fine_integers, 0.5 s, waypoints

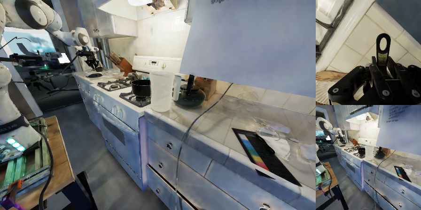R 548 535 123, 12 8 -99, -66 75 -2, 26. Camera 203 -699 312, 64 60 -48, 69 -72 2
54795,53503,12332,-10697,28051,548,2645

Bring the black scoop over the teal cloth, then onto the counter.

53566,55651,4532,-10993,28316,445,1
